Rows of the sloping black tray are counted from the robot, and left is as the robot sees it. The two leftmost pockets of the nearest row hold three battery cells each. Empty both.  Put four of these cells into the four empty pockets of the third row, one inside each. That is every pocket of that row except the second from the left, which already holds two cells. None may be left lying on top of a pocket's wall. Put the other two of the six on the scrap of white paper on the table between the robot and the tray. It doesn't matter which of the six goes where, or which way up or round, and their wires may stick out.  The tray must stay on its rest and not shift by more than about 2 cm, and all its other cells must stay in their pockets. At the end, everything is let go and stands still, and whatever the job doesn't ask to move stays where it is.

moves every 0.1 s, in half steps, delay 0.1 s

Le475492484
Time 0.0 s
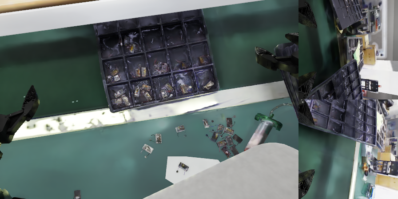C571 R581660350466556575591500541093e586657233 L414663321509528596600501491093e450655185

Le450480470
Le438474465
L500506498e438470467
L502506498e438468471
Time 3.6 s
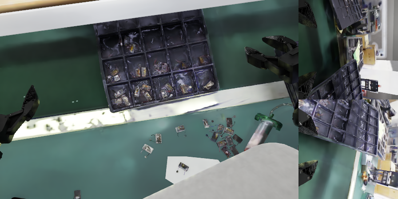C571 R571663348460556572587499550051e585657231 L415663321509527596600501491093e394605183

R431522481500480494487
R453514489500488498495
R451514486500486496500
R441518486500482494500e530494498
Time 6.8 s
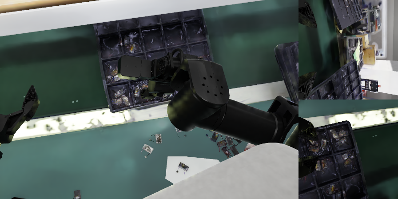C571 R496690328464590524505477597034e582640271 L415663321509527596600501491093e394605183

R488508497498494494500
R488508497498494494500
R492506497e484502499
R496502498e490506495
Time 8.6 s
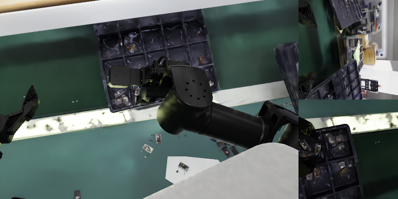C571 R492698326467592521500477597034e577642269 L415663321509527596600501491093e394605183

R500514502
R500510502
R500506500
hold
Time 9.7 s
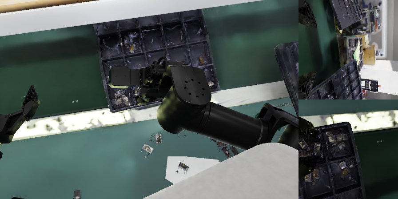C571 R492702327467592521500477597034e576643268 L415663321509527596600501491093e394605183

R500510502
R500508502
R500508502
R500506502
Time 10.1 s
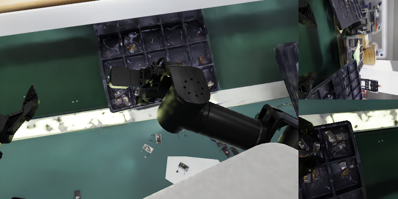C571 R491703327467592521500477597034e576643268 L415663321509527596600501491093e394605183

R502508500
R500508500e505494508
R500508500e505494508
R500500500
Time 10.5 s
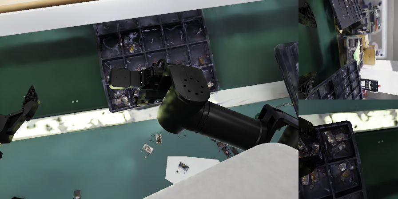C571 R491705327466592521500478598034e576643268 L415663321509527596600501491093e394605183

R500500500
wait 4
R500502500
R502502502500500500487
R502502502500500500487
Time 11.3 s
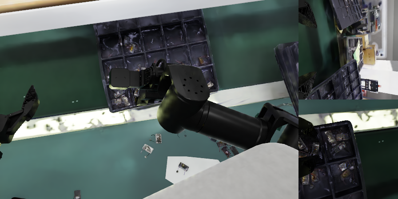C571 R491705327467592521500478598033e576642269 L415663321509527596600501491093e394605183

R504500502500500500489
R506496500500500500493
R510470497500500500493
R511446491500500500493e520480526
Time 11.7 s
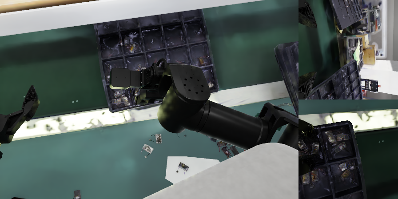C571 R492704327467592521500478598028e577642269 L415663321509527596600501491093e394605183

R500454496e513482521
R498480502
hold
hold
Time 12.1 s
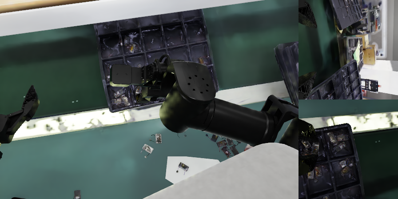C571 R492698326467592521500478597028e579639272 L415663321509527596600501491093e394605183

hold
R515484517500496500490
R527466536502492500490
R538460559506492502504
R537464565506492502500
R536476555504494500500
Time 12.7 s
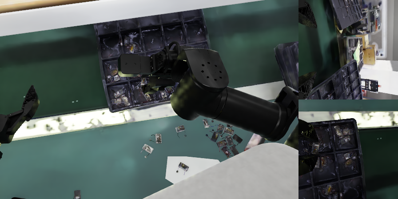C571 R498693333465591520494476597028e584636275 L415663321509527596600501491093e394605183

R536480559504494500490
R538482561504492500490
R545482567504494500504
R543484567504492500500
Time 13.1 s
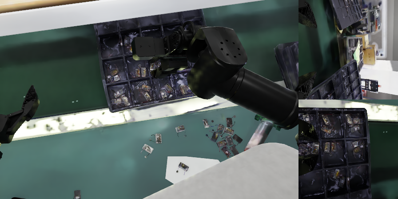C571 R504689344464591520488474596028e590632278 L415663321509527596600501491093e394605183

R541486567504492500500
R541488567504494500500
R541490567504494500490
R543494569504492500490
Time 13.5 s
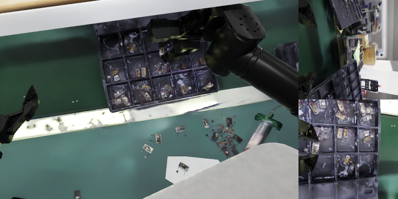C571 R512687356462590520481471594028e593627281 L415663321509527596600501491093e394605183

R536494557504496500504
R534498555504496500500
R528502554504492502500
R523502542
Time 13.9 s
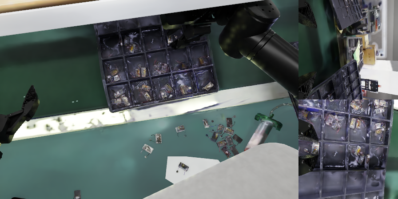C571 R518687366461590520476469592028e593624284 L415663321509527596600501491093e394605183

R514512529500500500490
R502522524
R505518516500500500504
R501516508
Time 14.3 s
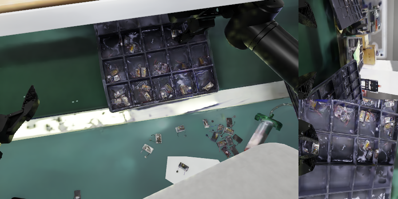C571 R522691373460590520475468591028e590621286 L415663321509527596600501491093e394605183

R496518506
R498516504
R500506502500500500514
hold
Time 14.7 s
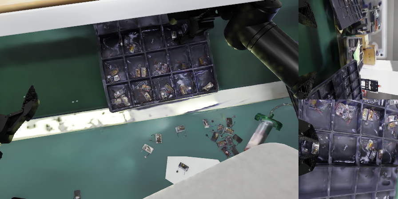C571 R522693374460589520475468591028e588621286 L415663321509527596600501491093e394605183

R496480494
R495460486500498500495
R495468490502496502492
R498488498502498502493
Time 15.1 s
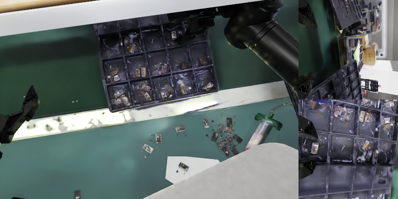C571 R521689373460589520474468591036e590621286 L415663321509527596600501491093e394605183

hold
hold
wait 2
R480496476498496502500
R461492453498490502500
